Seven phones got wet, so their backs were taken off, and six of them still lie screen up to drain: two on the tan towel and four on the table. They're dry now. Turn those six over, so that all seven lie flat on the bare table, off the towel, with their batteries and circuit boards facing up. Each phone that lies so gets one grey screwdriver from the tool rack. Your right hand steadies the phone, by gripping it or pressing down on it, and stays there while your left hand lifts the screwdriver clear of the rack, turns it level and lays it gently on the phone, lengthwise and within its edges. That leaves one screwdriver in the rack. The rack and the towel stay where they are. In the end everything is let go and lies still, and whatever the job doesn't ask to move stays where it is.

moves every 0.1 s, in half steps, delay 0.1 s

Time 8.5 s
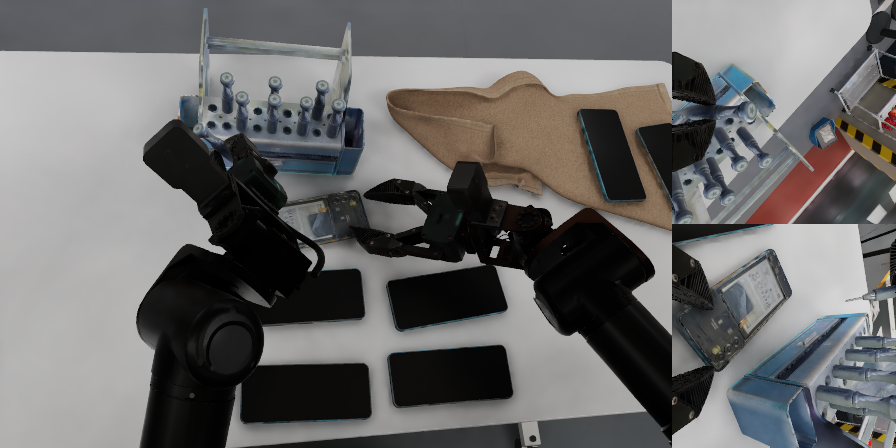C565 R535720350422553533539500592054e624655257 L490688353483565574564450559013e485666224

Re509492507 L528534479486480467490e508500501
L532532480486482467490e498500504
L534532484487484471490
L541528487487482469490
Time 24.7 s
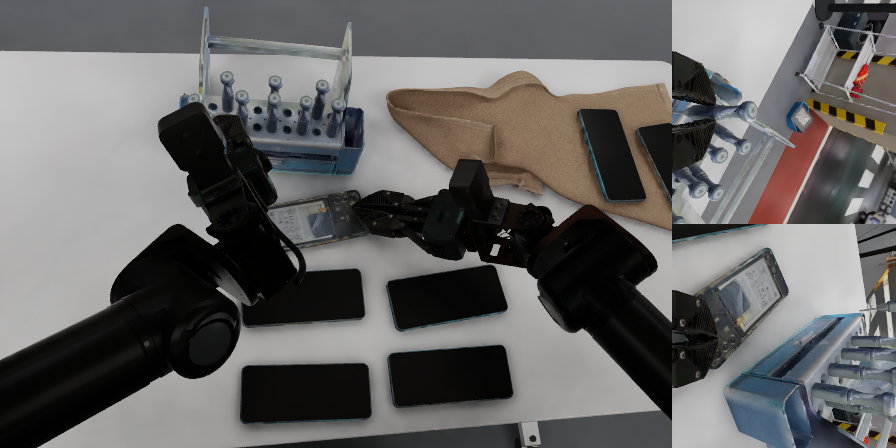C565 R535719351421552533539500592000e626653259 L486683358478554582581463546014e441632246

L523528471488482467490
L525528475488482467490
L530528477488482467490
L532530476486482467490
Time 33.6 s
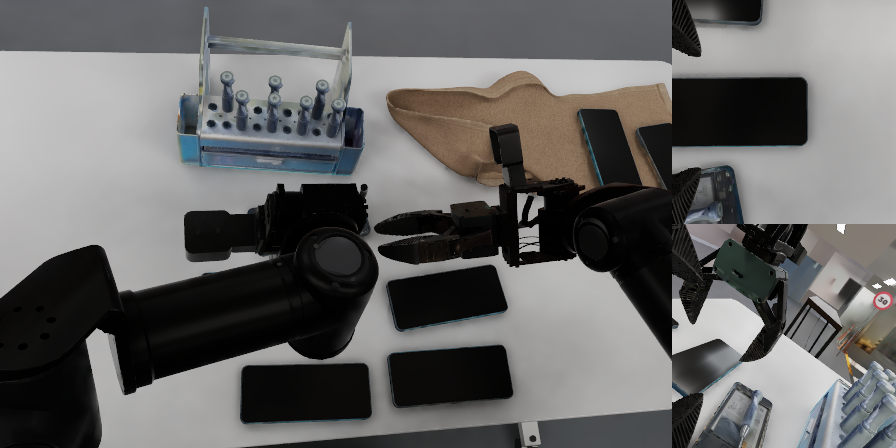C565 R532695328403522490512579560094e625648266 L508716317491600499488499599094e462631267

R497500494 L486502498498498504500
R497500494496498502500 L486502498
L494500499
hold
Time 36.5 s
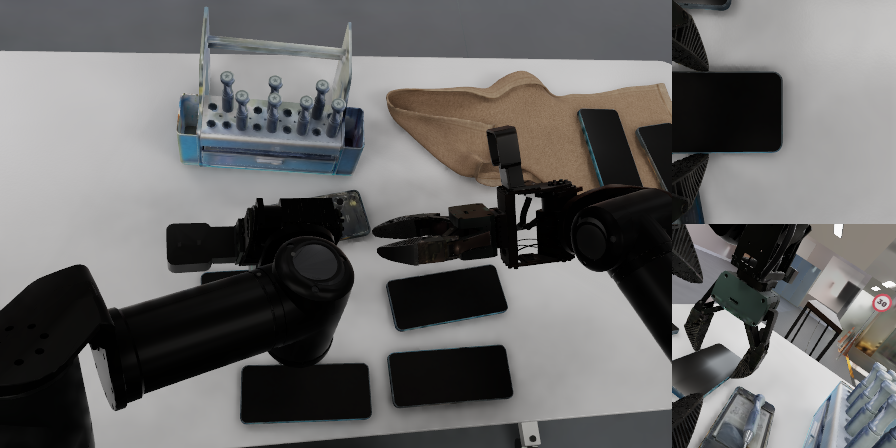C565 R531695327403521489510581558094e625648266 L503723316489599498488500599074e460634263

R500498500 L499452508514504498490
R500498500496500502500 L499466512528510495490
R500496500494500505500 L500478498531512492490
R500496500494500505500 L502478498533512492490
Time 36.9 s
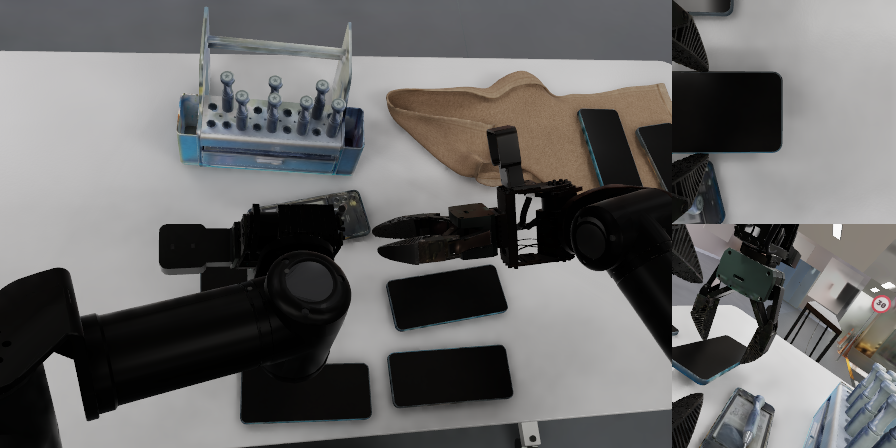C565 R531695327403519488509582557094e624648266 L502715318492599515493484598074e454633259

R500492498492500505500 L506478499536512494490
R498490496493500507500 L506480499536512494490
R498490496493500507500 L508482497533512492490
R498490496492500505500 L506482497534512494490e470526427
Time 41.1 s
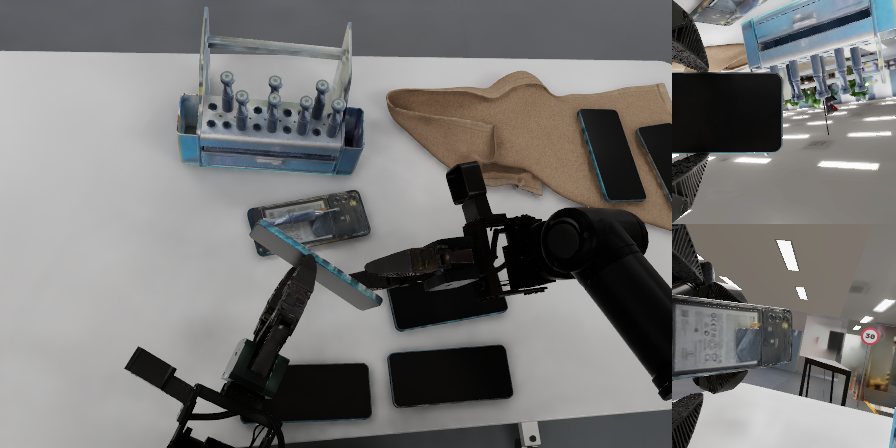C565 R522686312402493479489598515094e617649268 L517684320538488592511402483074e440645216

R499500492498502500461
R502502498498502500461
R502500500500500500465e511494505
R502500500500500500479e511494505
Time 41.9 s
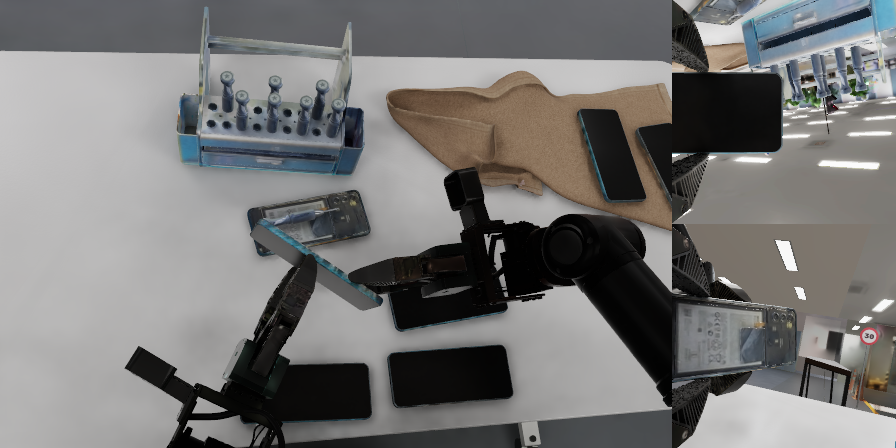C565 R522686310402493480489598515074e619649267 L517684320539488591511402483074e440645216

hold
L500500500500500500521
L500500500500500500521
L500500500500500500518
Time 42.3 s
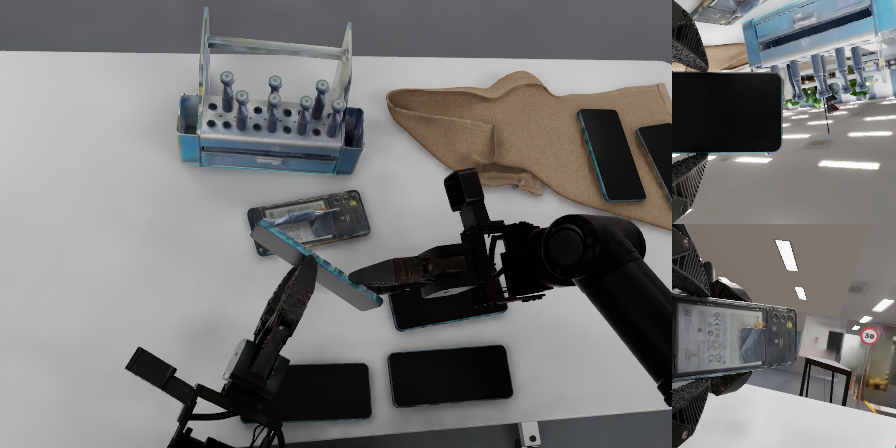C565 R522687310402493479490598515074e619649267 L517684320539488591511402483084e440645216

L498500498500500500510
R506496513 L492502487
R513496527 L487502475
R515502528513498494490 L481504472498498514500
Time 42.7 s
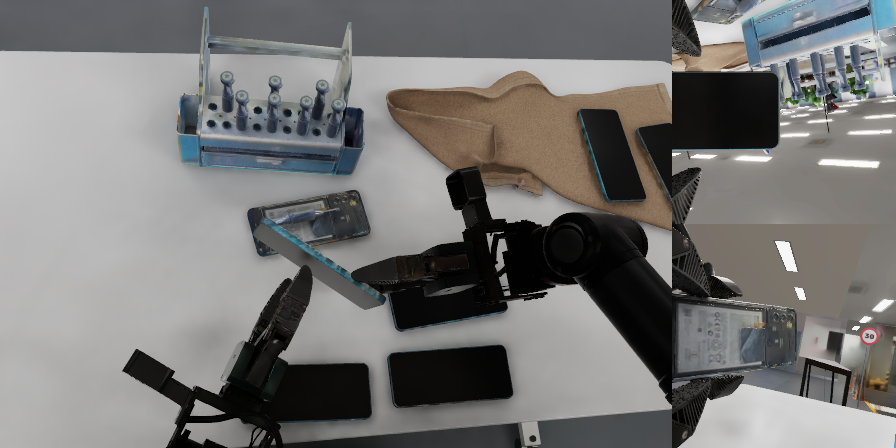C565 R524686313402492480489598515074e619648268 L516684318539488591511402482094e439643215

R510506519525496489490 L477504474495498527500
R514512515533494486490 L474496483494498533500
R518520514535494486490 L471492491494498535500
R517528510535494486490 L467484508496496535460
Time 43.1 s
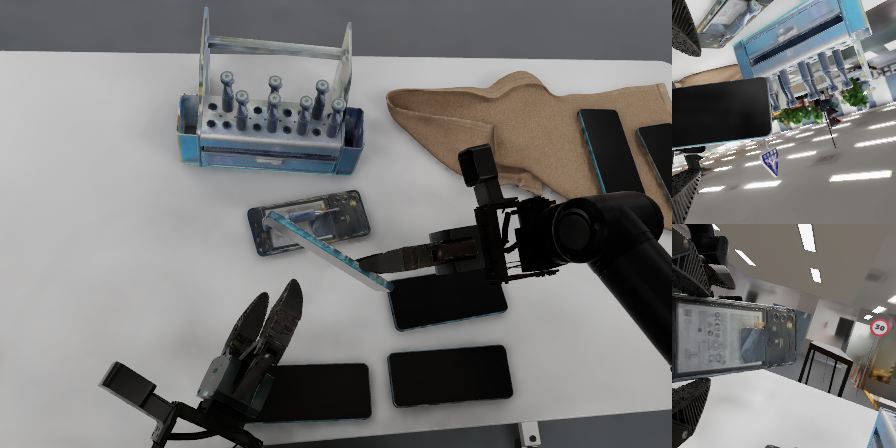C565 R527689317403506476497594535074e621645270 L510684315538500593533407487094e434637213

R515532506535494486490 L466486518496496535460
R510534503535492486490 L467486528496496537460
R508536499535490486490 L468488536496496537460
R502538496535490486490 L473490545496496535466
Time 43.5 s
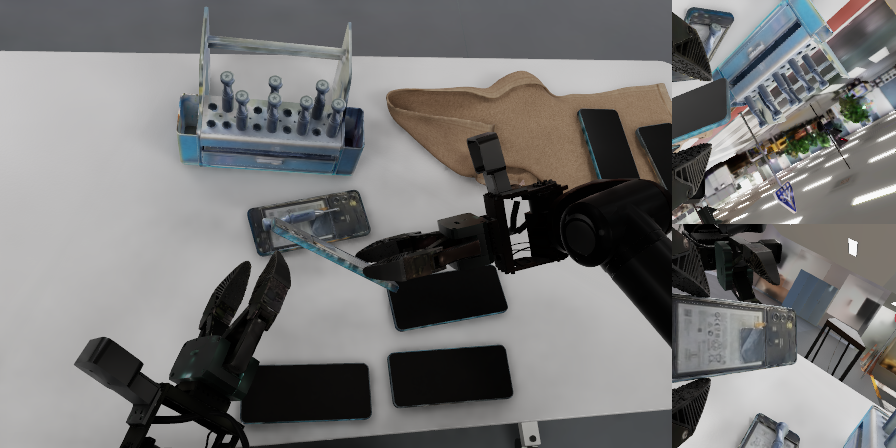C565 R529696318406522475504582558074e625645270 L503682320532514594557418492050e430631215

R497536494535492486490 L475494551496494537476
R493534489535490486490 L478498557496494537487e502502518
R491532487535490486490 L479502563496494537495e508508521
R484530486535490488490 L481506564498492536500
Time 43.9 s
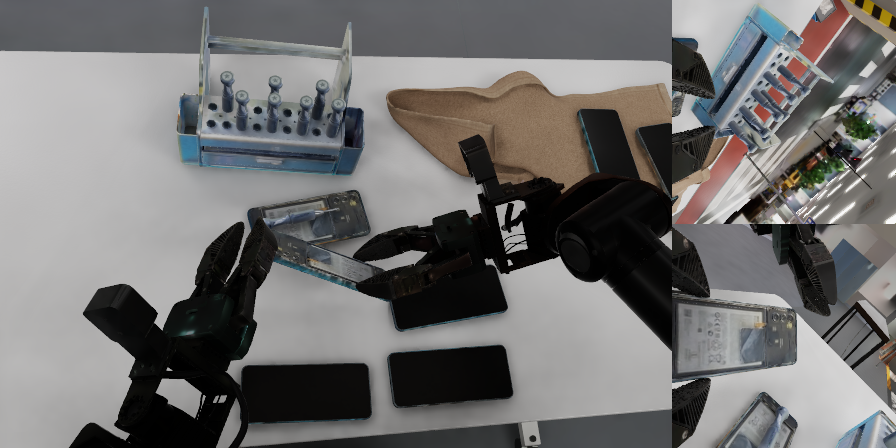C565 R529703318410538478507563577074e628645268 L498682331523525594577436498027e430630220

R480528484535488488490 L487510566498492536500
R478526484533488488490 L493514565496492535500
R476522485535488490490 L493514567496490535500
R476524485535490490490 L497514563498490534500
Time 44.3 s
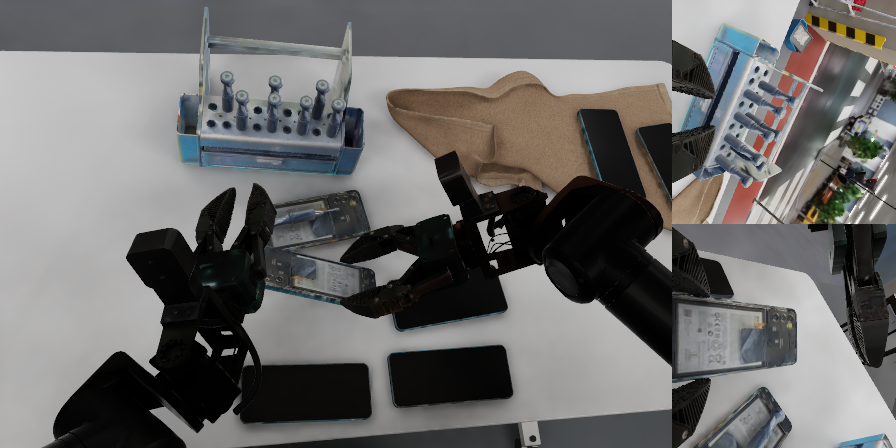C565 R525708317416551483506541591074e630646266 L497686343510533594591459506026e434634228

R478522484529490491490 L498514555498492532500
R484514486519492494490 L498510536496496523500
R487512491519494494490 L499508528496496519500
R489512493522494496490 L497510527496494521500
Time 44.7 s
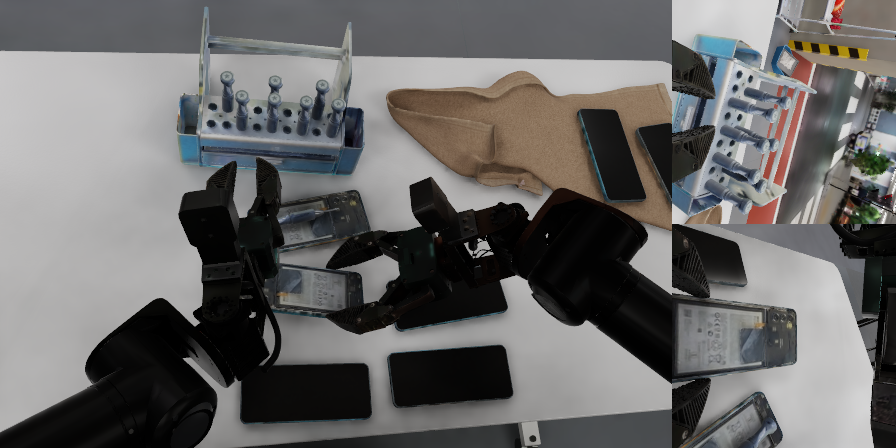C565 R522712315420558488503523597074e630647265 L496689352499536593597476511026e439637235

R489512489518494496490 L503508524498496518500
R493514493514494496490 L500508520498496514500
R493506495508496497490 L499506512499498508500
R496508496510498497490 L499502510499498510500
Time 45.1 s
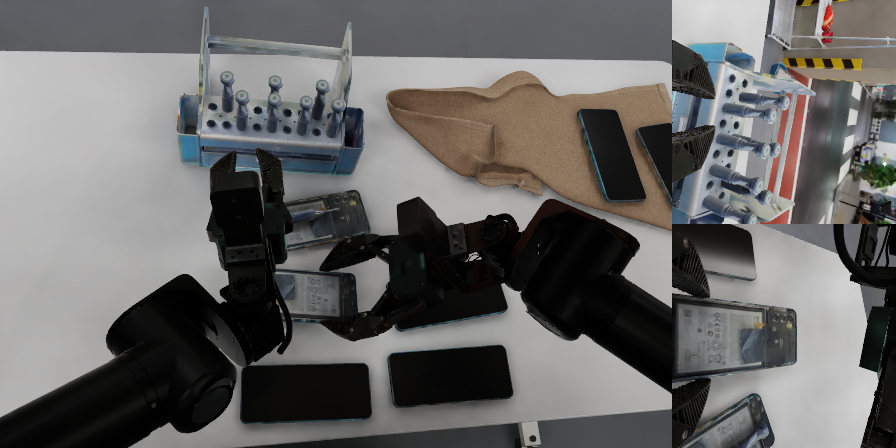C565 R520714314422561491500514599074e631648264 L497689356493537593598485514026e442638240

R494510499514496496490 L497506510498496514500
R496512496516494496490 L502502516498496516500
R496514496516494496490 L500504516498496516500
R496510496514496498490 L497502512498496514500
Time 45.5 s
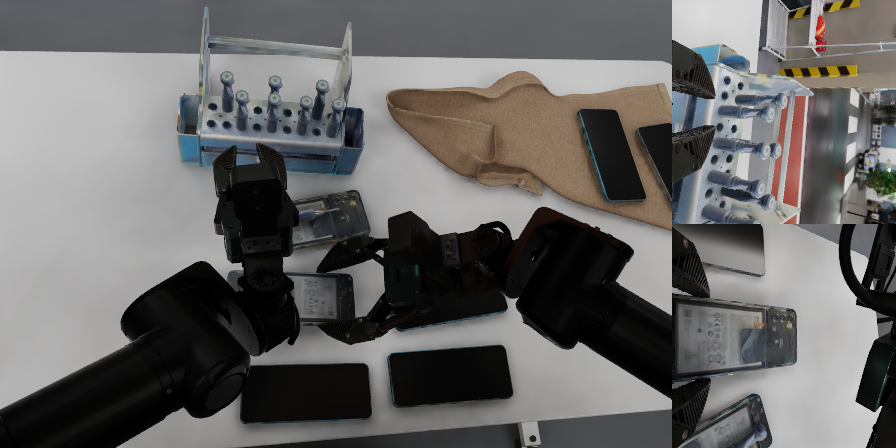C565 R519716314423564495497504600074e631648264 L496690358486538592599496517026e445639243

R498506496506498499490 L499502506499498508500
R500502496 Le504508496
Le501508494
L498504498
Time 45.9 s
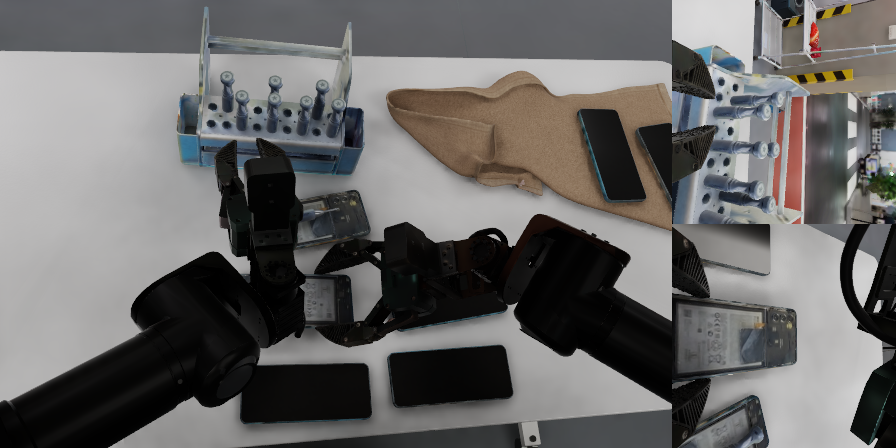C565 R519717314424565497496501600074e631648264 L496690359484537591598500518026e446640245

hold
hold
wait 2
R498508498502500496490 L496506519
R498514498501500492490 L492512533
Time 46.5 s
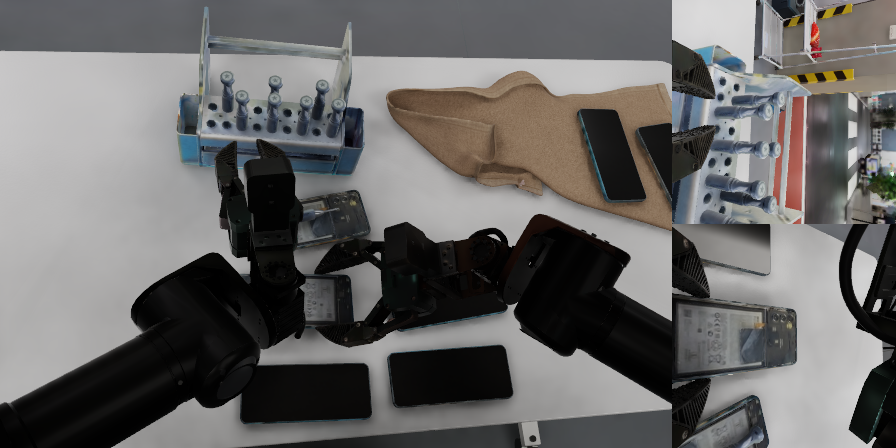C565 R520718314425566497497501600074e631648264 L496691360484538591598500517026e447640245

R496512496499500492490 L492510537498500500500
R494504501 L493506529
R496504504502500496490 L495500525
R496508502 L496500521
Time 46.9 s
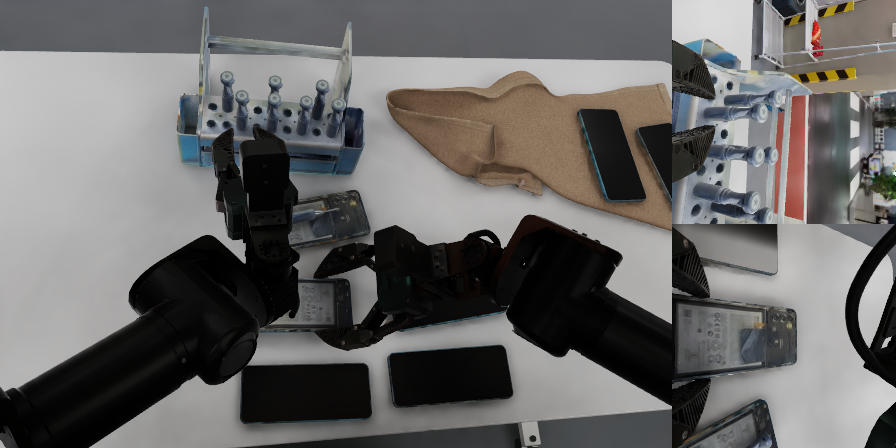C565 R519720313428569496497502600074e630648264 L495693366484539591599500517026e449640247

R496508502 L496498519
R498508502502500498490 L498500516
R498508502502500496490 L498500516
R498504500 L499498512
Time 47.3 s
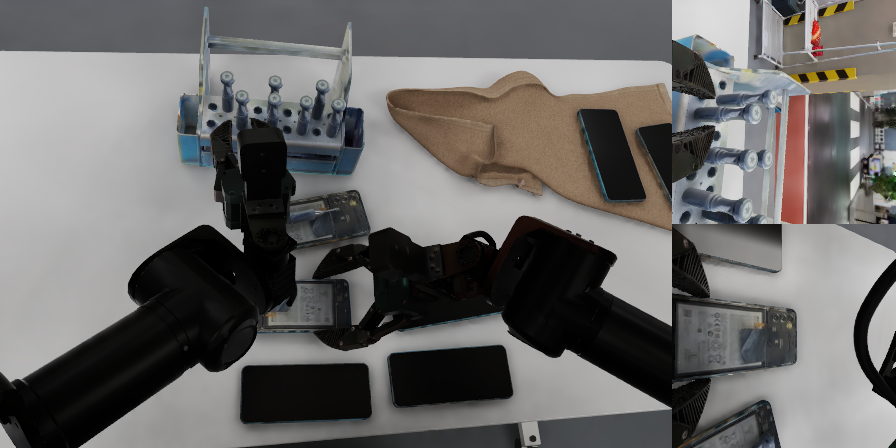C565 R519721313429570497497501600074e629648265 L494694369484539591599500517026e450640249

R498506502 L499498506
R500510502 L500498504
R502508502 L502500502500502498474
R502506502 L502498502500502498474
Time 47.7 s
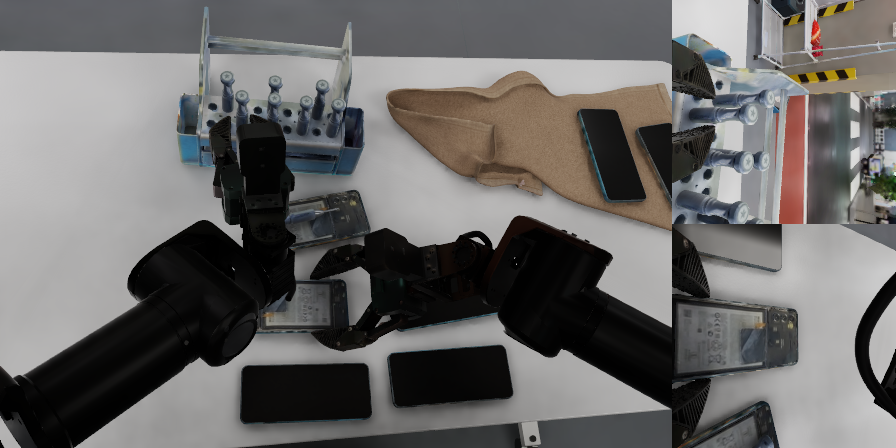C565 R519722313429570497496501600074e628648265 L494693370485539591599500516019e451640249

R502504502 L498498502500500500482
R502504502 L498498502502500500488
R502504502 L500498500502500500487
R502504502 L498500500500500500487
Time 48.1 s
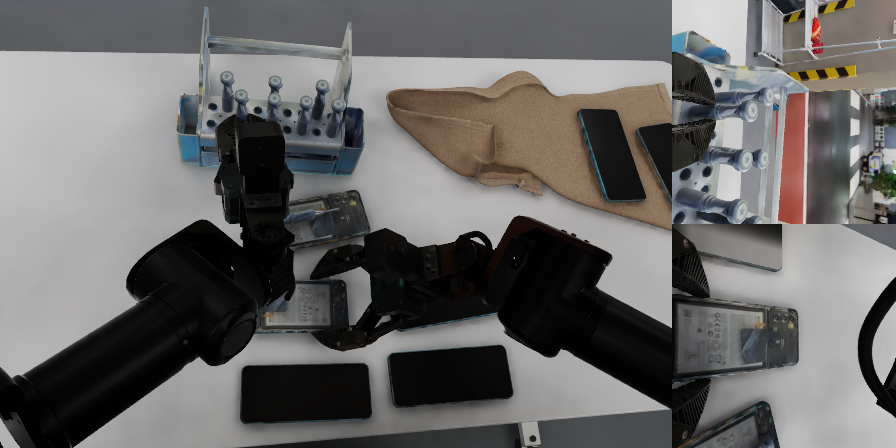C565 R519722313429570497496501600074e628648265 L494693370485538591599499516013e450640249

R502504500
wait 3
R502506500 L500482500
R500510500 L500464500
R500508500 L500438502
L500426502
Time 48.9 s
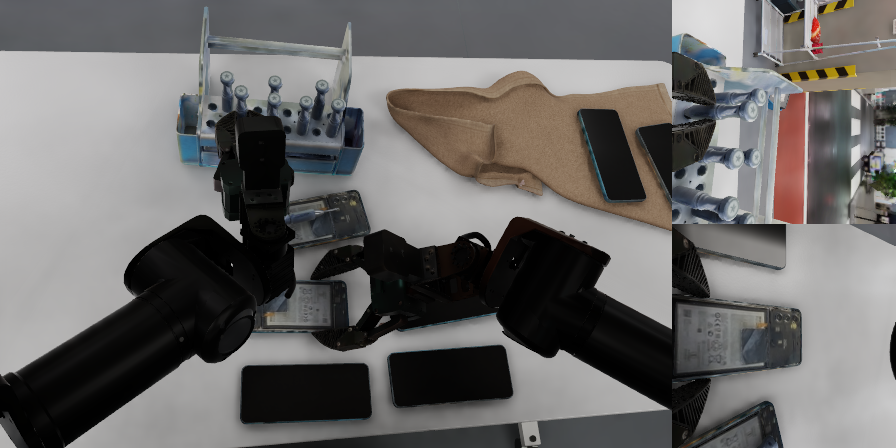C565 R519724314429571497496500600074e628648265 L493688370485539591599500517013e448638249

L504444504
L507470491495494489490
L507490475488488479490
L510490465485486473490
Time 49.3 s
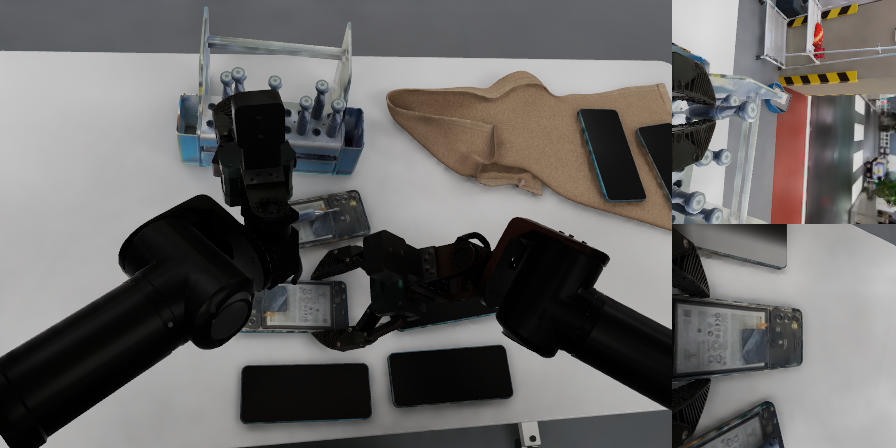C565 R519724314429571497496500600074e627648265 L494680368484544588597493521013e446635249

L509498457483486472490
L511502453483486470490
L511508451483484470490e497518476
L510514447483484472490e501522474
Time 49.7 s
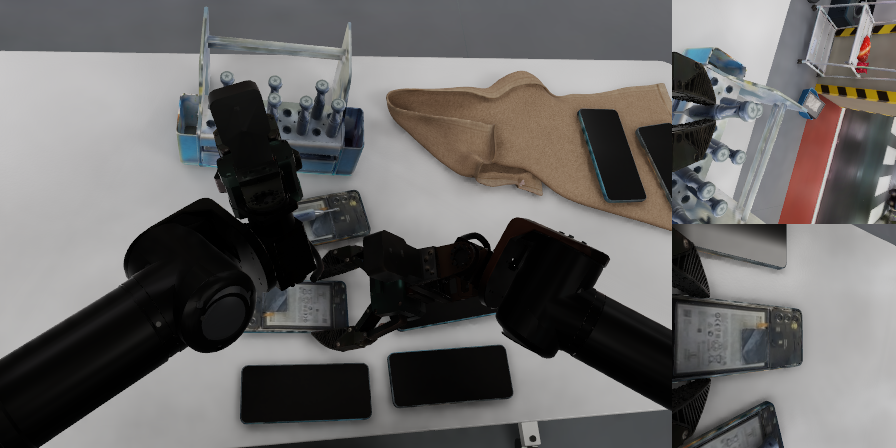C565 R519724314429571497496500600074e627648265 L494681359484558580591477535013e444636246

L514520442481484472490
L514522442481482472490
L514524442483482472490
L515528440481484472490
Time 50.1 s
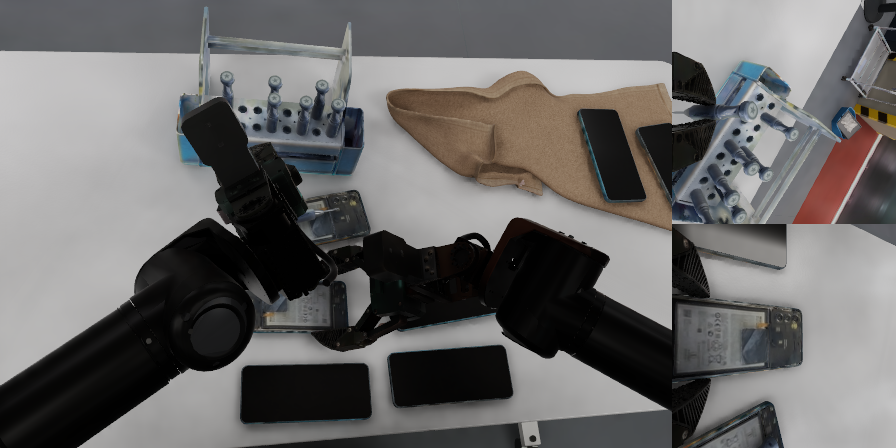C565 R519724314429571497496500600074e627648265 L496685347488571569580465550013e444639241

L515530438479484472490
L516528442481482472490
L518530444481482472490
L520532443479482472490
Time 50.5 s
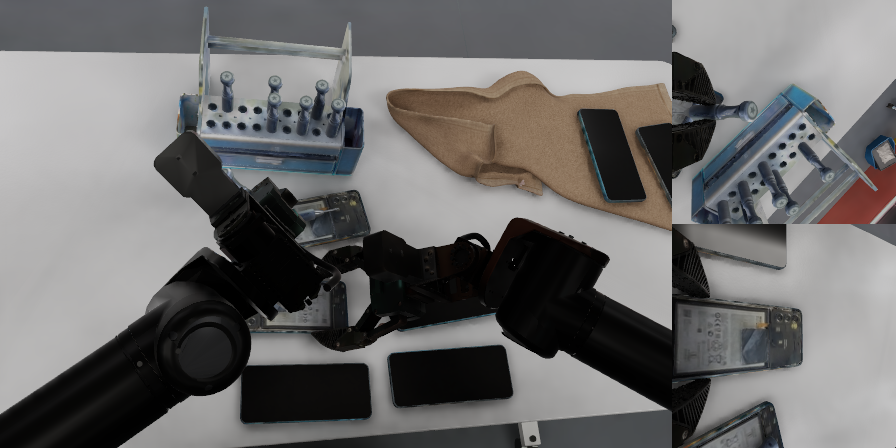C565 R519724314429571497496500600074e627648265 L499691336495582557564459565013e444642237

L518530448479482474490
L521528451481482474490
L521528453481482474490
L521530455479482474490
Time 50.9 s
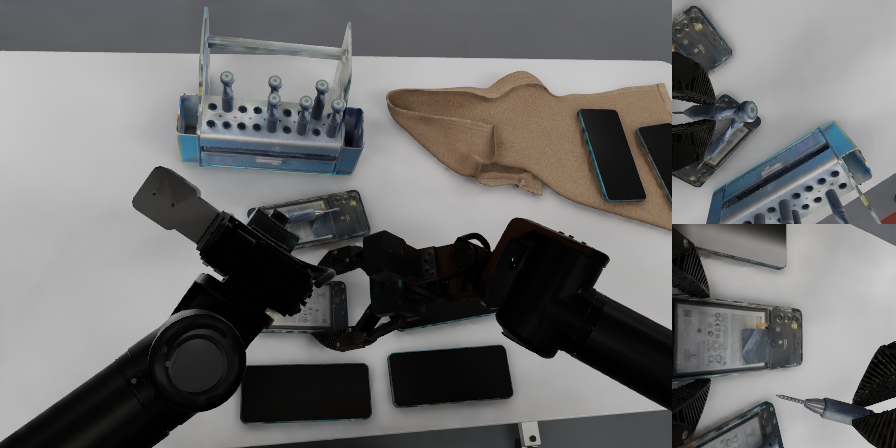C565 R519724314429571497496500600074e627648265 L502697326504590544547459578013e444645232

L521530457479480472490
L520530464481480474490e499502490
L521530468481480474490e497500494
L517528472481482476490
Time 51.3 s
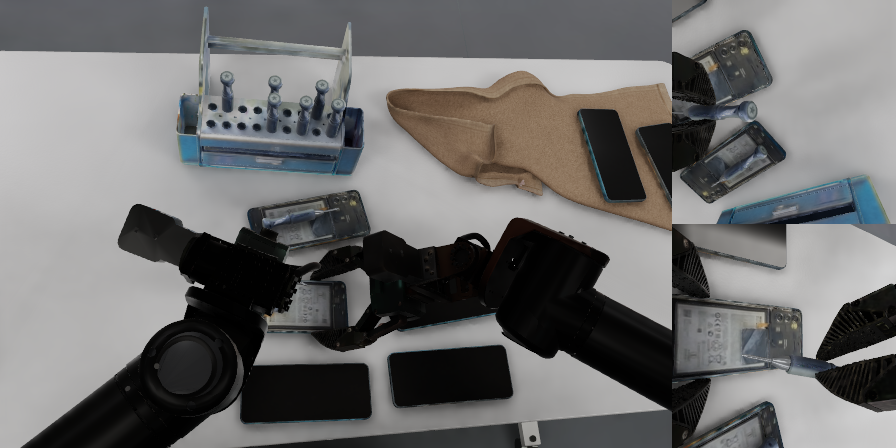C565 R519724314429571497496500600074e627648265 L506703318517593532527464589013e445647229

L515530476479480476490
L509520487488488485490
L505518493491488487490
L507522491488486483490e500500500
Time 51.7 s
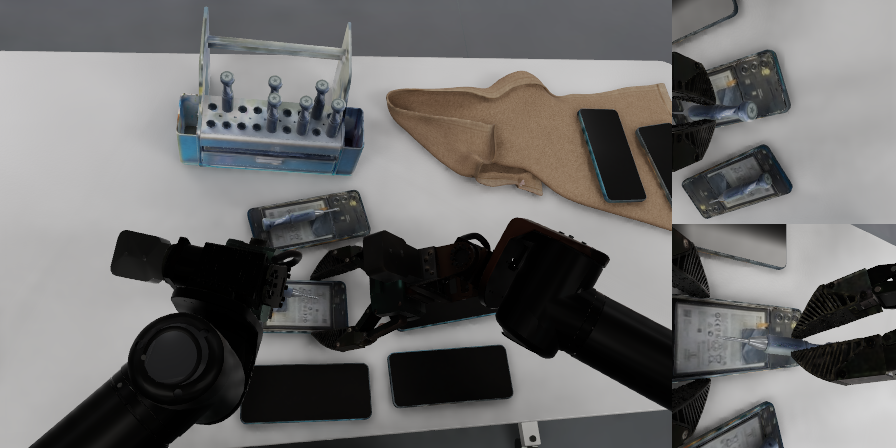C565 R519724314429571497496500600074e627648265 L508708315526593525513471595013e446648228

L507524491486486483490e500500500
L499512494493492493490
L502508500495494494490
L506514497493494493490
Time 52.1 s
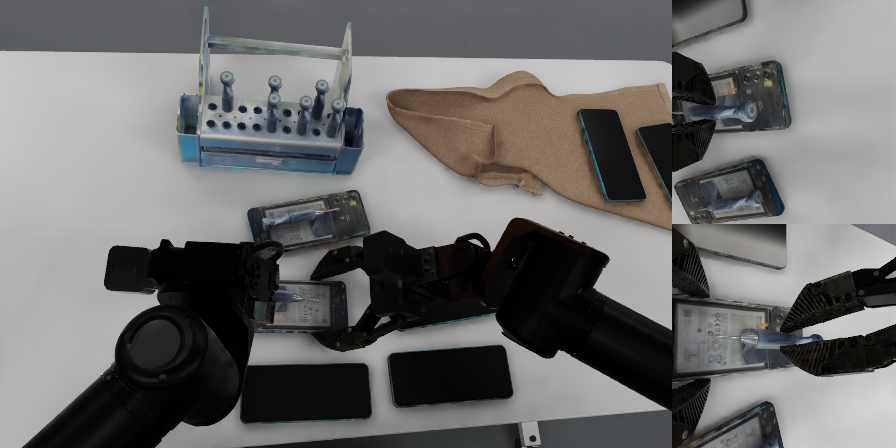C565 R519724314429571497496500600074e627648265 L509711314532593521504477597013e447648227

L506516497493492491490
L504516496493490489490
L504516496491490489490
L502512498493494495490e498496504
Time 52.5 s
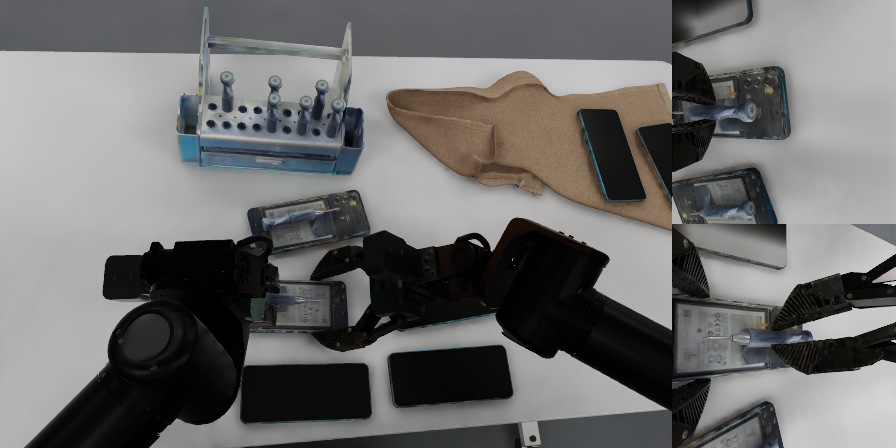C565 R519724314429571497496500600074e627648265 L509714313537591518497482598013e448649227

L502506500e494494505
hold
hold
hold
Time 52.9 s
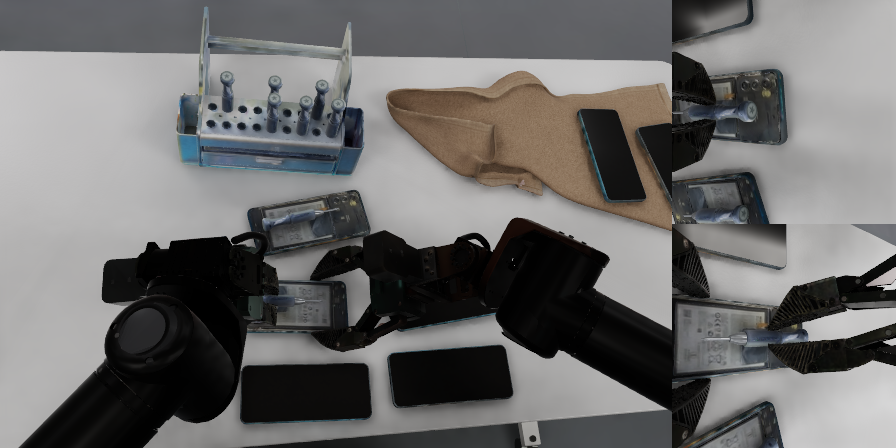C565 R519724314429571497496500600074e627648265 L509714313537591517496483598013e447649227

hold
L502506500
L502512500
L502514498
L502510498
L502506498500500498514
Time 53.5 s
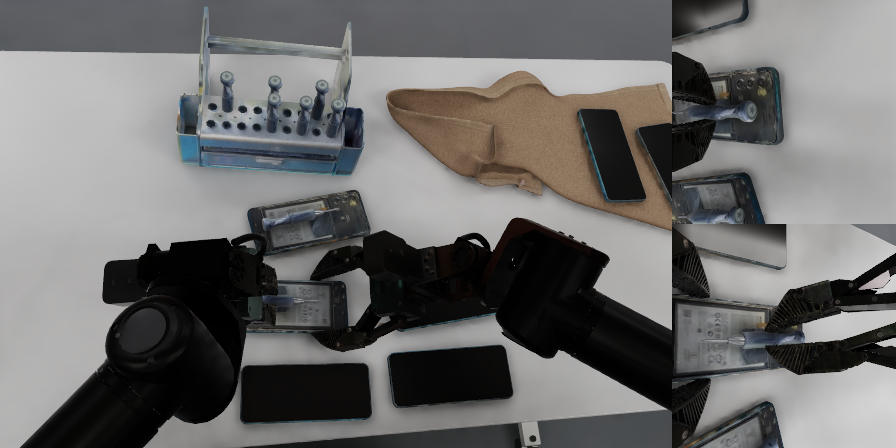C565 R519724314429571497496500600074e627648265 L509716314537591518495483598013e448649227

L504502500500500498514
L502502500500500500512
L502500500500500500506
hold
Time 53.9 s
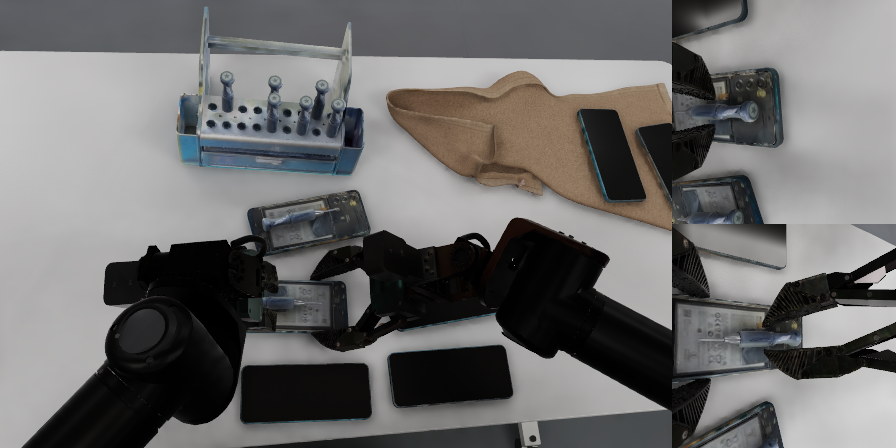C565 R519724314429571497496500600074e627648265 L509717314538591518495483598025e448650227

hold
hold
R500500500500500500521 L494476497
R500500500500500500521 L489450495
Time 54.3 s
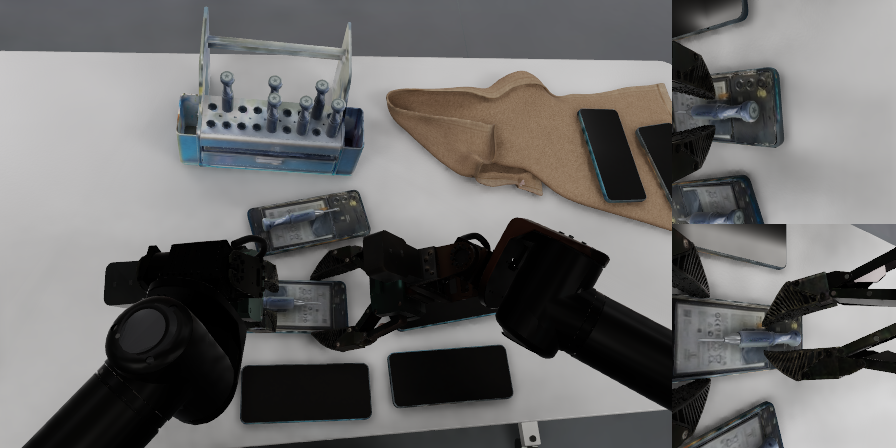C565 R519724313429571497497500600075e627648265 L509715313538591517495483599026e447649227

R500498502500500500518 L492454499508512501500
R498496502500500500510 L498472500514526502500
R510478503 L498486496517532504540
R521456504 L497488494517534504540
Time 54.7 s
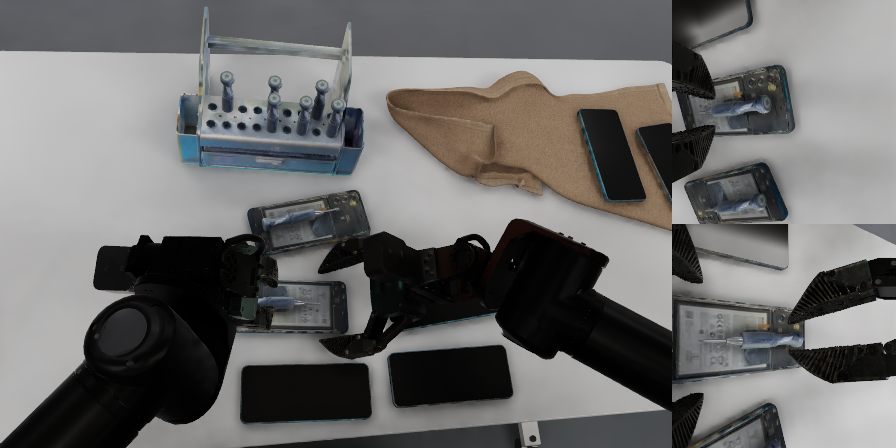C565 R519724312430571496496501600095e629648265 L508708313539590519511475596034e442645226

R519456508499500506500 L499492490517536504540
R511468507495500511500 L499496488517536504540
R510478503491500513500 L501498488517534506530
R512480501489502513500 L499498488517534506520
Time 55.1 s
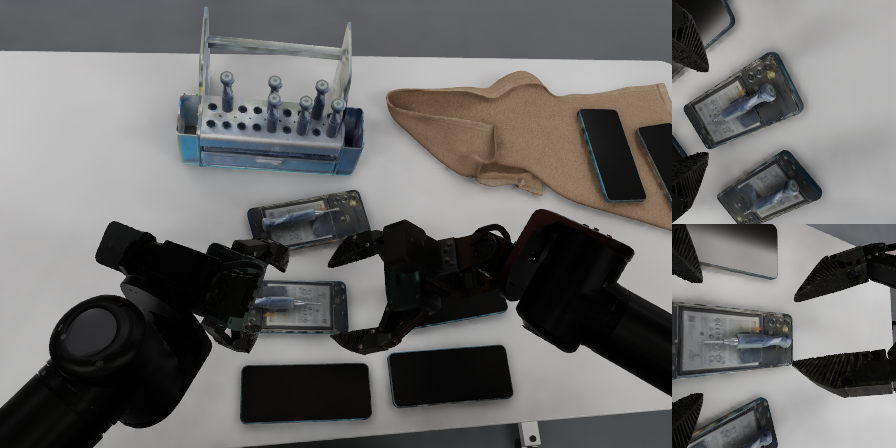C565 R522716313425566494495504600095e633647264 L509707311541589520536464586085e438640225

R512480503491502511500 L502498486517536506508
R510476501491502513500 L501502488517534506500
R510476501491502513500 L504502485515534506500
R512478501491502513500 L502504484515536508500
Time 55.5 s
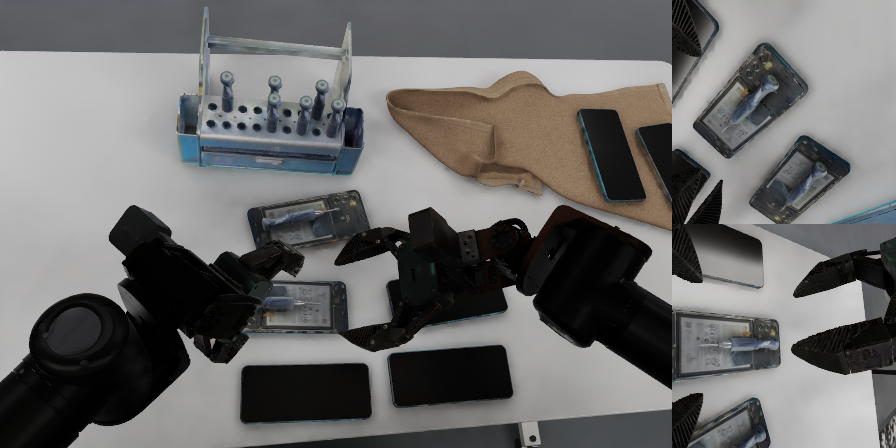C565 R523711312419558490495511599095e635647263 L510707308543588520558457569094e435636225

R510474501491502513500 L502504486517536506500
R510476499489502513500 L502504484517534506500
R508474499491502513500 L502506482515534506500
R510476501491504511500 L506506481515536506500e500500504
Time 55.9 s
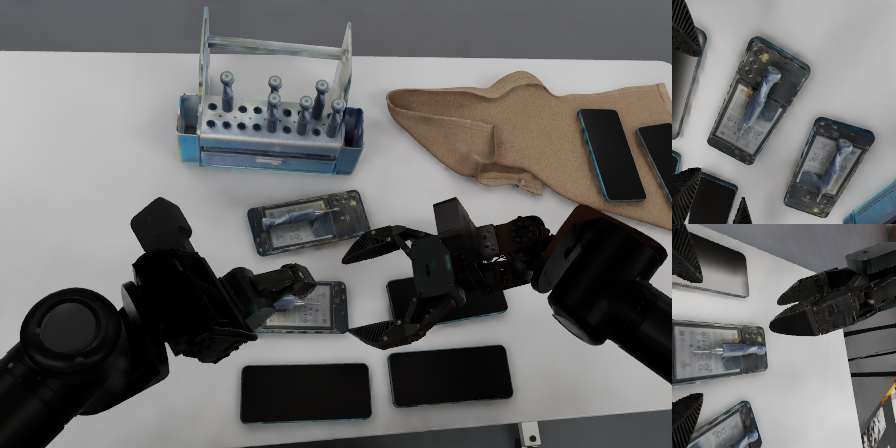C565 R524706312414549487495517598095e637647261 L512707304544588519575452546094e434634226

R508474501491502513500 L506506483515536506500e503502506
R506472499491502513500 L508504483517536506500
R508474499491504513500 L506504483517536506500
R508472499491502513500 L508506481515536506500
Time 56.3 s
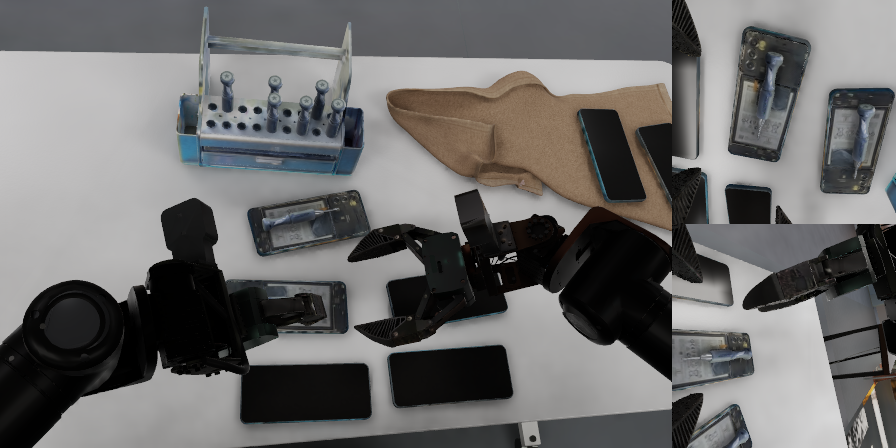C565 R526701311410541486495523597095e638648259 L513709300545588517586452518094e434634228

R506472499491502513500 L506506483515534506500
R506472503493504513500 L508504481515536506500
R508476501493504511500 L510504481513536507500
R508476501491502513500 L512502483515538506500
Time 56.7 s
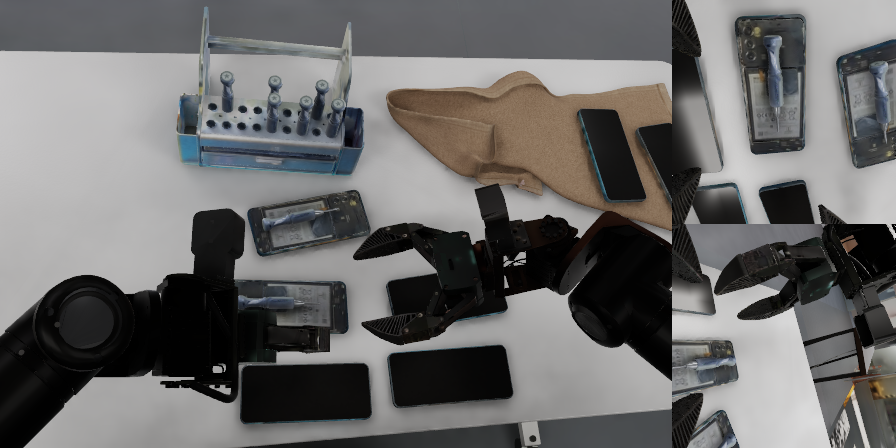C565 R526696311406532485494528596095e639648257 L514710296544588515590457491094e434633230

R506474501491502513500 L510502483515538506500
R506476503493504511500 L510502481515536506500
R504474502493504513500 L510502483515536506500
R504474502493502513500e496510486 L512504481513538507500
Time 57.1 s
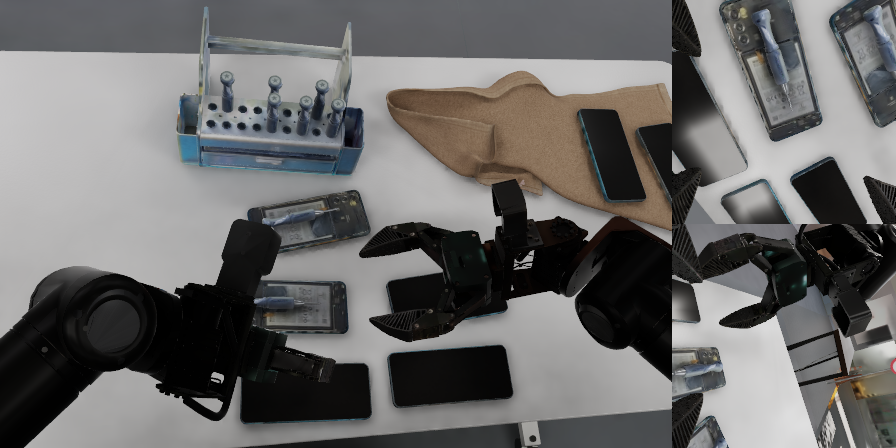C565 R527690310404522485493533594095e640649256 L516711293544589513585464462094e435633233

R504478504493502513500 L512502485513538505500
R503476506493504513500 L510502485515538504500
R504478504491504513500 L508502485515538506500
R504478504493504513500 L510502483513538507500
